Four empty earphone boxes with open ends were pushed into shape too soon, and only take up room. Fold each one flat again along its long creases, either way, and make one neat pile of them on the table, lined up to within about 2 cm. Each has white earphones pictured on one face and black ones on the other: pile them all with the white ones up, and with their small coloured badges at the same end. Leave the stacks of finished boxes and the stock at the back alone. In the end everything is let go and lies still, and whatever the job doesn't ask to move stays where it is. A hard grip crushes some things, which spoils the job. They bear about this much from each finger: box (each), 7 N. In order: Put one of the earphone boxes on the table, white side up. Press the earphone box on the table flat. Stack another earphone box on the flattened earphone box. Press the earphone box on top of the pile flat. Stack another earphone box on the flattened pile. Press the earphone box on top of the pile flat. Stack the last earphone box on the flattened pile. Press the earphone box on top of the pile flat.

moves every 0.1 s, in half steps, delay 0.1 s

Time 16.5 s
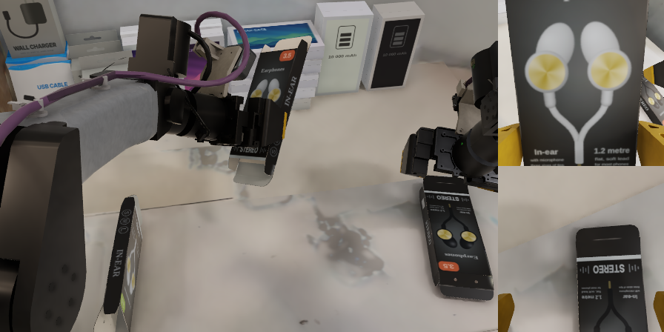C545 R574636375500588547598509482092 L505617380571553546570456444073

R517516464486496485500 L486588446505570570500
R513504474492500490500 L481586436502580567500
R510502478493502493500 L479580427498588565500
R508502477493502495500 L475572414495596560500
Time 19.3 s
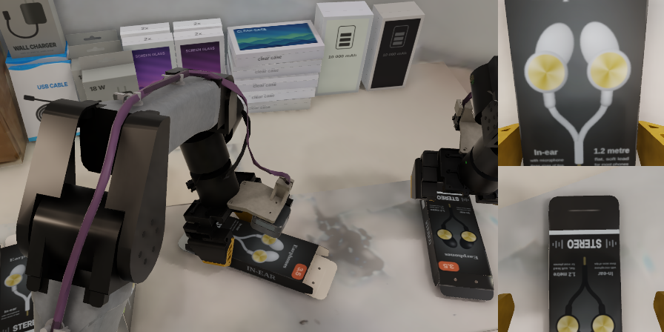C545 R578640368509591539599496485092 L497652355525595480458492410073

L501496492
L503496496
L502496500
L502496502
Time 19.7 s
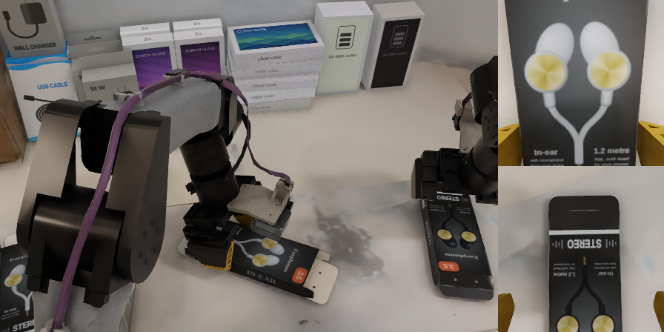C545 R578640368509591539599496485092 L497652353526594477458489410073

L502496502
L499496504
L499496504
L499496504
L500496502
L499496504
L500496502
L500496502
L500496502
L499496504
R500514500 L500498502500500500516
R500526500 L500496502500500500516
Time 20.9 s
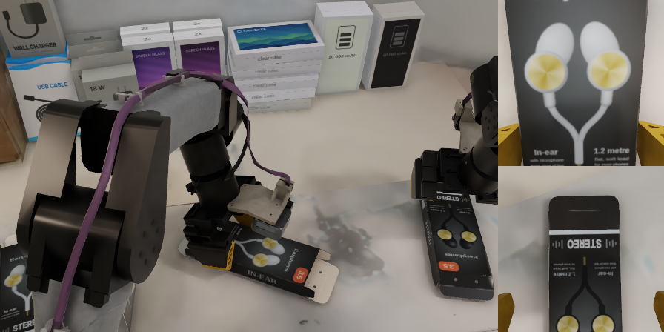C545 R578640368509591540599496485092 L497652353526594477458489410076

R501548496 L501478506500500500509
R501568492 L501460508
R502574490 L502450511504500501500
R501574494 L502452509506500501500
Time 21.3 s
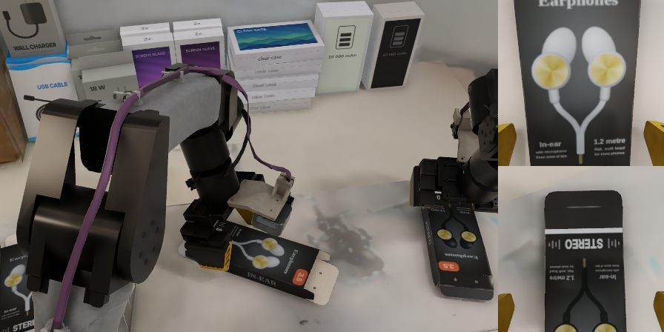C545 R578644368509591541599496485092 L497650353526594477458489410088

R500556498 L517464505523500506500
R500540500 L535464511545500510500
R500526500 L544462516559498511460
R498522498 L546464537566496508460
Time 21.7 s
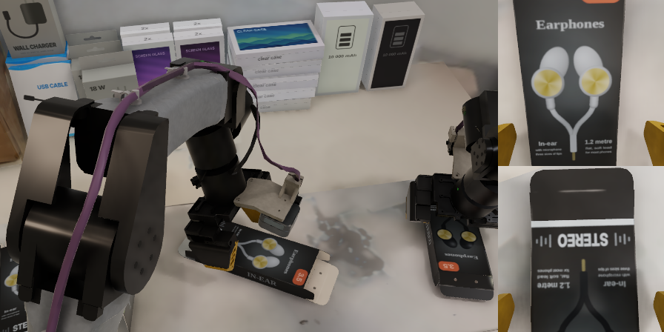C545 R578651368510591541599496485092 L500645350523596482458493410079

R498522491 L527486554554494504461
R496524489494498501500 L510508557540492503481
R496524487492498501500 L501524551528492501491
R496526487492498501500 L500528543522494502500
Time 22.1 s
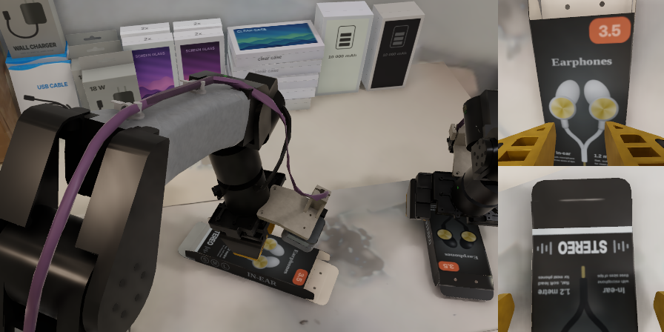C545 R579651368510590543599497484092 L505644350521598499458508410031

R496522487494498501500 L499520538520496500500
R497512493 L501514539520496502500
R498502500498498500477 L499510536518498501500
R499496504500498500477 L500504535516498501500
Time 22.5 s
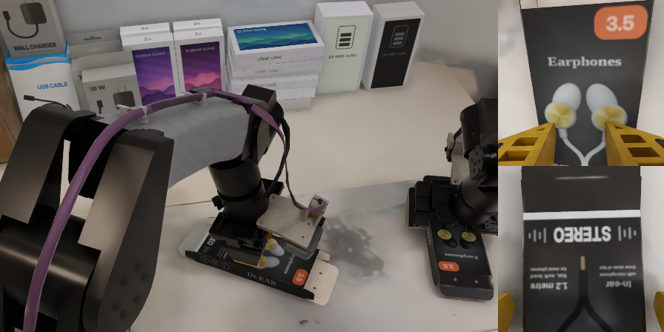C545 R578654367510591540599496485087 L505648350521598501459510409031

R499494504500498500488 L498502534516498501500
R502490502 L498502532516498501500
R501480504 L500502533516498501500
R501468506 L500500533516498501500
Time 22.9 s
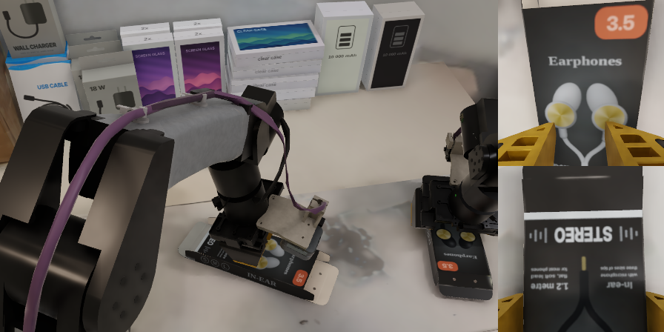C545 R578654367509591540599497485071 L505648351522598502459511409031

R501456506 L500498531514498503500
R501446508 L498498530514498503500
R501452506 L500498520510500502500
R502460502 L501500506
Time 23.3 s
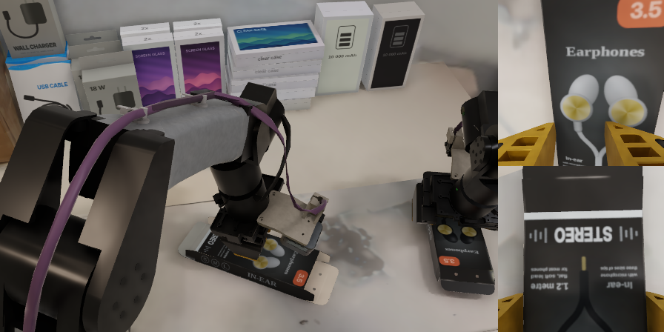C545 R578652367509592539599497485071 L505648354521597508459516410031

R500470500
R500472500 L499502494
R501470504 L499502494
R501470504 L499502494
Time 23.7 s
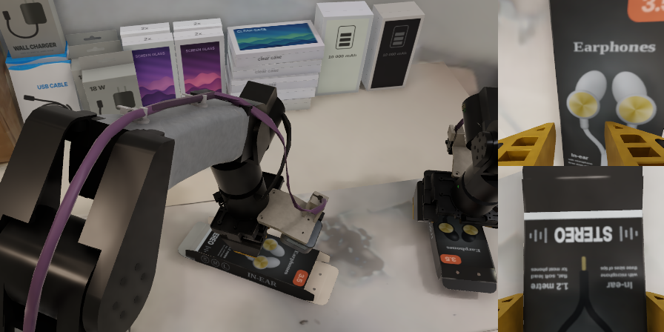C545 R578651367508592538599497485071 L505648355520597510459517410031

R501474506 L501500496
R501484504 L501500496
R502496498 L501500496
hold
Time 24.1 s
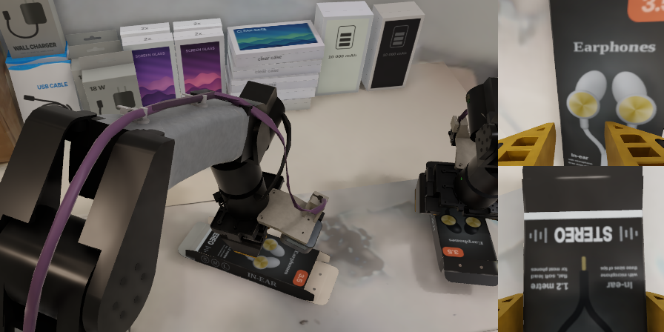C545 R578647368509591540599497485071 L505648355520597510459517410031

hold
L501500496
hold
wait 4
L500504498
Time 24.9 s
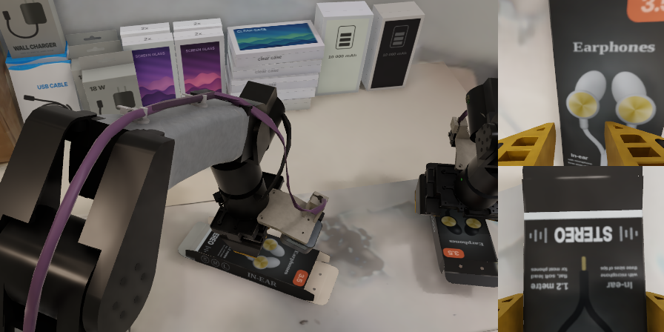C545 R578647367509592539599497486071 L505648355520597509459517410031

L500510498
L504514503
L505518507
L508524514
L510530520
L512534525
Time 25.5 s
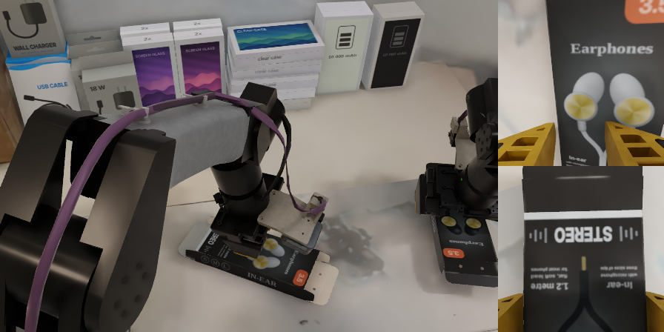C545 R578647367509592539599497486071 L505649355520598509459517410031

L512540523
L510542520
L508544514
L504546509
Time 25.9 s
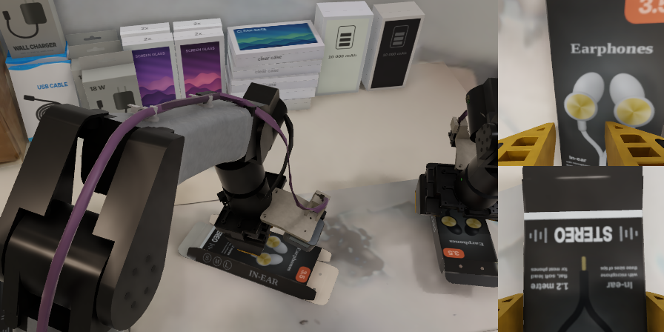C545 R578647367509592539599497486071 L506651357521597509459517410031

L503542505
L502542502
L500542502
L500542500
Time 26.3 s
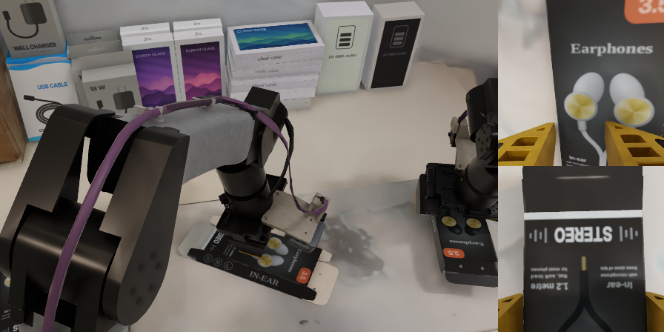C545 R578647367509592539599497486071 L507652358521597509459517410031

L500542498
L500544498
L498544498
L500544498
L500500500500500500500
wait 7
L501484504
L503466505
L503422505
L503384507502496498500
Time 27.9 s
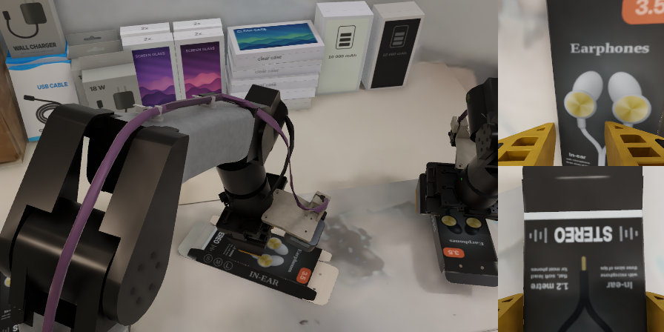C545 R578647368509591540599497486071 L507652358521597509459517410031

L501382506502482490540
L498394502501466482540
R500498500 L495414503496440469540
R500496500 L497424518496420457523
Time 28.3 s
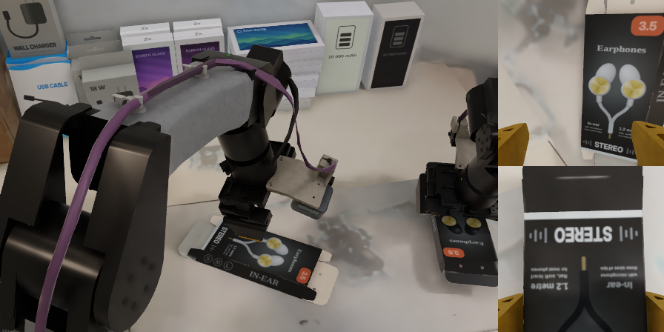C545 R578647368509591540599497486071 L508637360525596511467519408075

R500474502 L494426531492404444512
R499452504 L499426536492396435500
R488428510503504507500 L504416545491396427500
R477418512506506511500 L507408548490398423500
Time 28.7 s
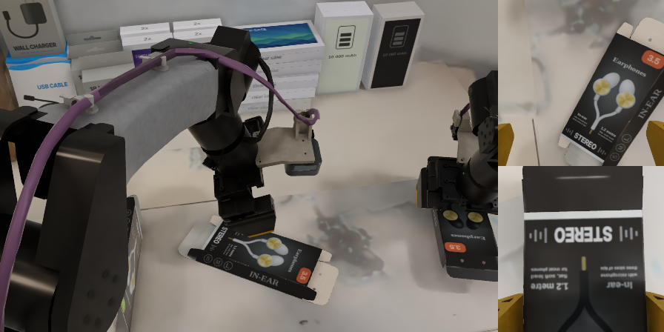C545 R578645368509591541599497485071 L505630360536592516508514401092

R438436525514512535500 L507400548489404419500
R399458538520514557500 L506396546487410416500
R350468549525514586500 L501394539484416414500
R319458566531516605500 L497390536482422413500
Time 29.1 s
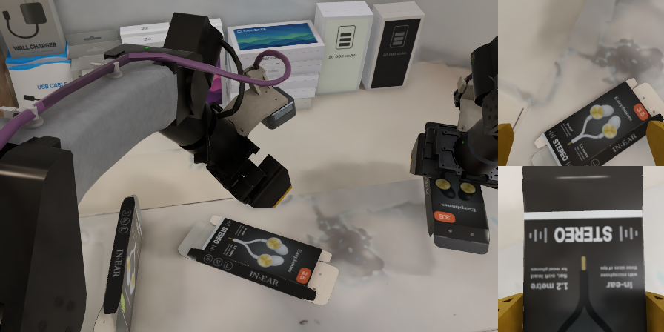C545 R574633373504587549598506482071 L504622363552580529556493417092

R300442558526510621500 L495394529478428410500
R291436540517504629500 L493400527478434410500
R294424513502492631500 L491412517474442408500
R297414489492482631500 L490418512474448408500
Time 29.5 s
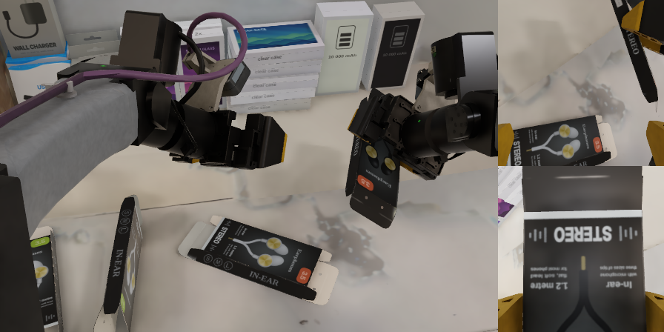C545 R544625382463568563579559483071 L501613364567562542574451454092

R304408457479468624500 L485420503474454410500
R314406431468456618500 L484418497474460410500
R341414413463448601500 L482414487474468412500
R367426404460444586500 L482414478475474414500
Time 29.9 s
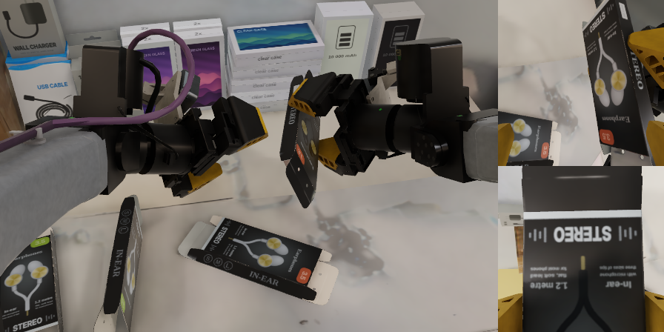C545 R516612377424538553536592485071 L498611361576544548555417490092

R408448418464452562500 L480418464475482418500
R437468433470460543500 L482422454474488420500
R463484457479472527500 L483426450477494429500
R479500472485480515500 L487430451479498437500
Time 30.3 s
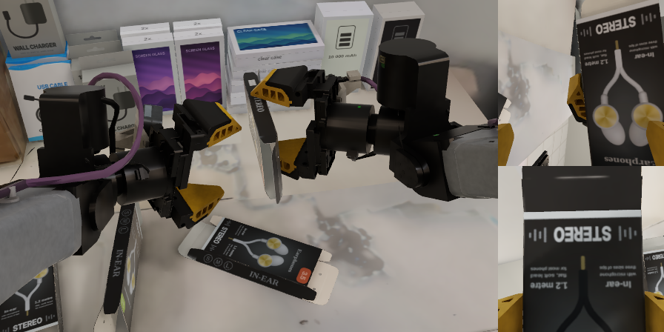C545 R502602367408518534510597478071 L494608354582526551519404519092

R485512481488486508500 L491432462490502453500
R487518483489488504500 L493438472500502467500
R488522486489488502500 L497444485512502482500
R488524486489490502500 L498454491516500491500
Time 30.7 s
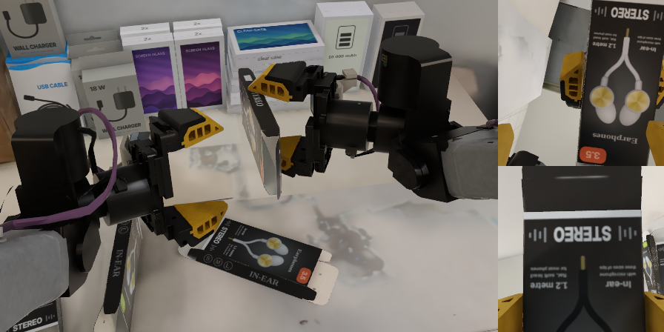C545 R501600366406514531507597477071 L493605348586515549497406534092

R490520488490492500500 L497460495519500495500
R494510491494494501500 L494464497519498497500
R497500495 L494468497520498500500
L494468499520498500500
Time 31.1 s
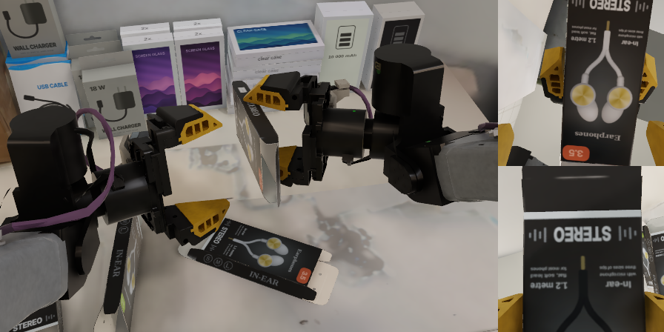C545 R500603364405515526507596473071 L493603347587512548493407535092

L496470499518498499500
L498476502516498501500
L498486502512500500500
L498492502508500501500
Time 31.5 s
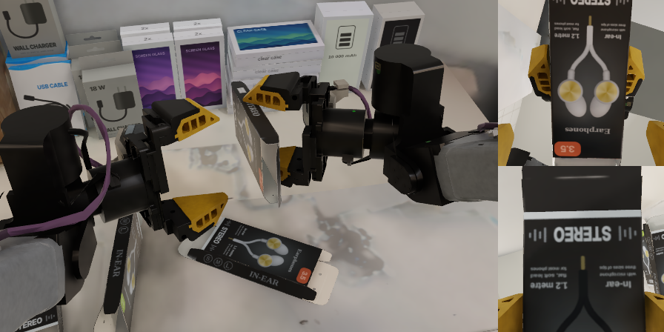C545 R500603364404515526507596472071 L492600347587509549493405529092

hold
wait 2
L512500502
L524498502
L537498507
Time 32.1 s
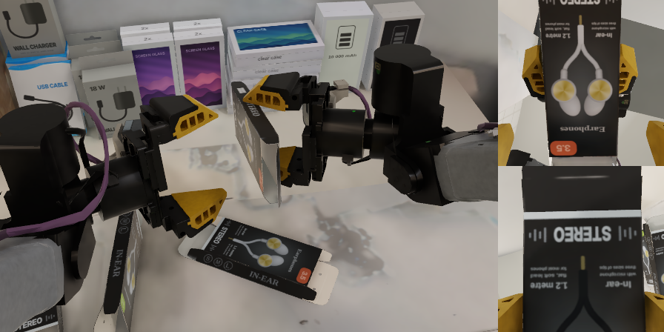C545 R500603364404515526507596472071 L492599347587507549493404527092

L544496512
L536496517
L527498521498492500500
L522498524498492500500
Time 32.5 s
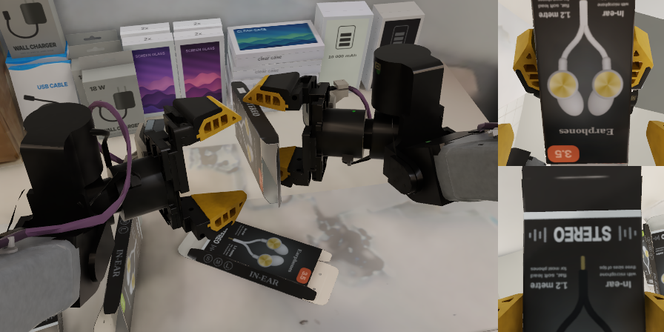C545 R500603364404515526507596472071 L499599346588508547494404527092

L522498524498492500500
L522498526498494500500
L516500525496494499500
L515500527498494500500
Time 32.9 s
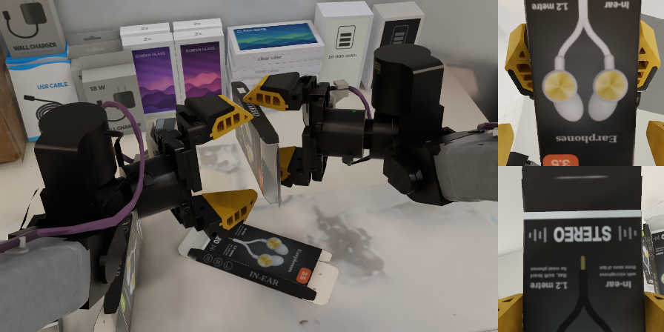C545 R500603364404515526507596472071 L502599346588508547494404527092

L518496526498494500500
L520494526
L514492525
L508492524500494500500
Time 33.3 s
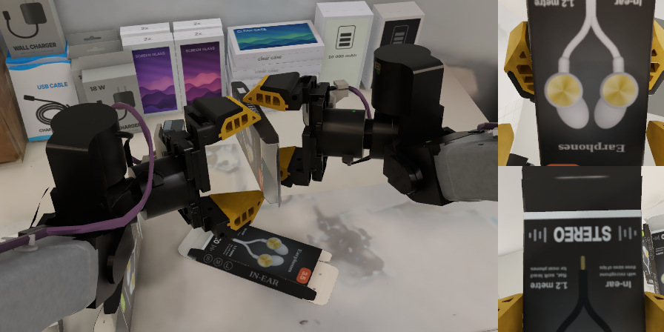C545 R500603364404515526507596472071 L503600347588508547494404528092

L506494523
L506494523
L506494521
L506494521
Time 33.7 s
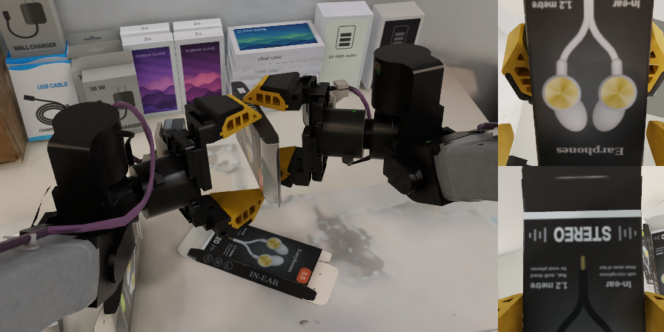C545 R500603364404515526507596472071 L504599347587508548494404527092

L505496517
L502500511
L501502504
hold
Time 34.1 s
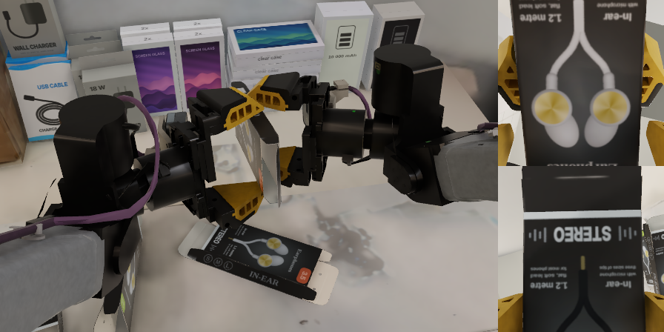C545 R500603364404515526507596472071 L504599350586508550494404527092

hold
hold
hold
L500500500500500500478
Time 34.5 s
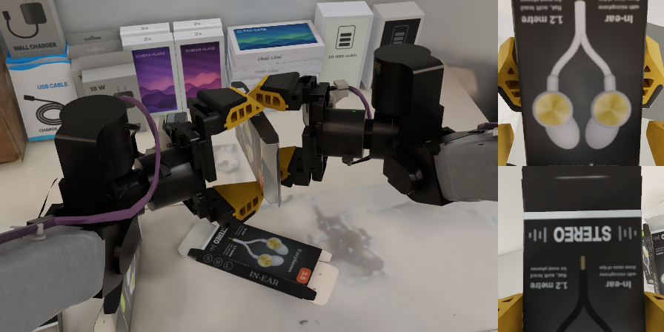C545 R500603364404515526507596472071 L504599350586508550493404528092

L500500500500500500478
L500500500500500500488
hold
hold
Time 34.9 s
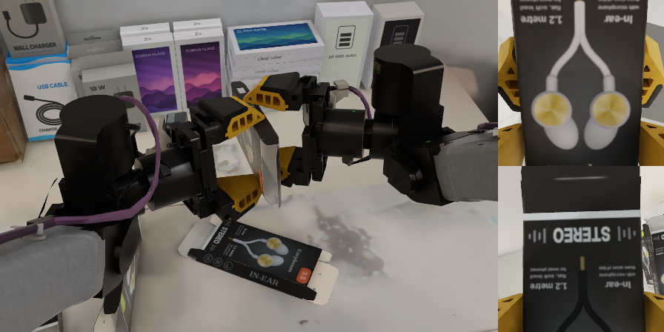C545 R500603364405515526507596472071 L504599350586508550493404527071

hold
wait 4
R500500500500500500523
R500500500500500500523
R500500500500500500512
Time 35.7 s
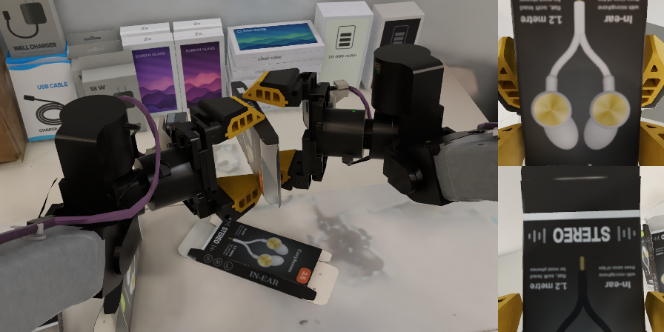C545 R500603364405515526507596472086 L504599350586508550493404527071

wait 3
R513500505
R525500509
R557500521505502495500 L502500502
R588502531510506490500 L504500503498500502500
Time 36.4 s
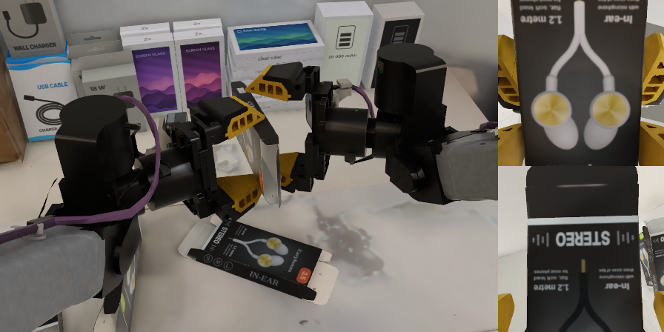C545 R502603366405515528507596473092 L504599350586508550493404528071

R597502536521512475500 L514506513485496503500
R591498535531516463500 L524510523475492505500
R581498525541516443500 L541528530453486512500
R583506522546520425500 L549548533436480519500
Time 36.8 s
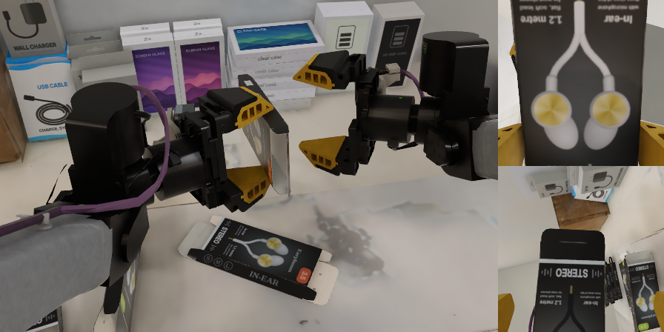C545 R516604374410521538514597478092 L507597351586509550494404528071

R592520507543518408500 L549566519423474528500
R606532497540516396500 L544582506418470538500
R619538473529506385500 L530592479418468550500
R628538455523498378500 L518600461418468558500
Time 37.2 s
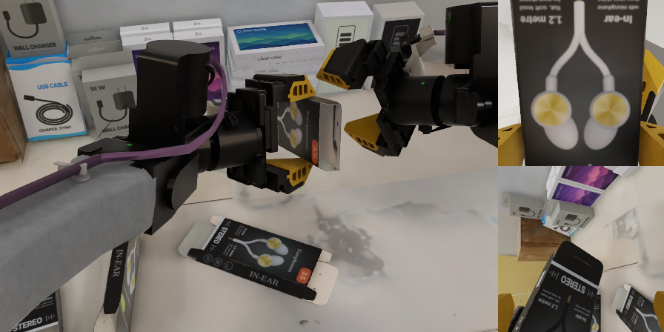C545 R528603378427541554548588499092 L518597356581529551499414551071

R636534428511484374500 L495608452424470569500
R638530406499476372500 L477614449427472576500
R628522394489468382500 L457628459431476585500
R617518385481464393500 L441636465434480591500
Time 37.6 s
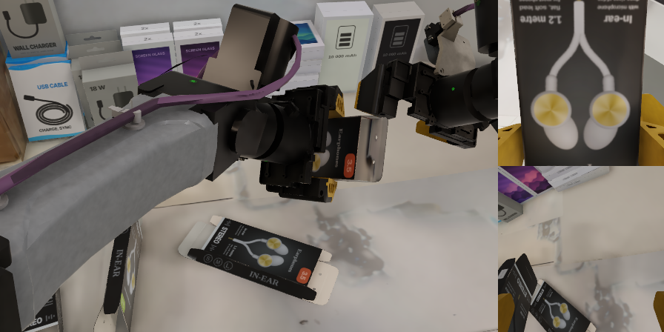C545 R548606372462571559591540511092 L526605354560566544514437576071

R590516401480470419500 L423640463434488602500
R566512419480476441500 L411640455435494610500
R539508442486486465500 L401620441437504608500
R523502462490492480500 L395598430440512605500
